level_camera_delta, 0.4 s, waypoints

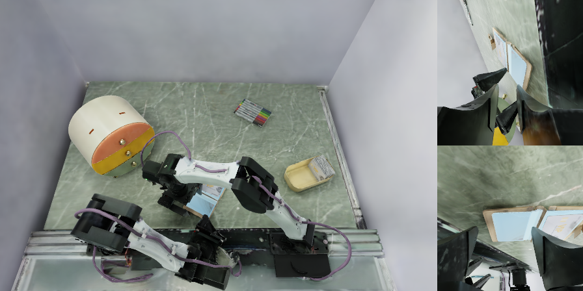R -61 920 318, 7 100 2, 45 -4 89, 81. L -9 887 239, 37 50 78, -24 87 -44, 27. Camera 948, 3 85 52, 100 -4 0

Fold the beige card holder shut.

R501518502502498503501 L501499500500500499499
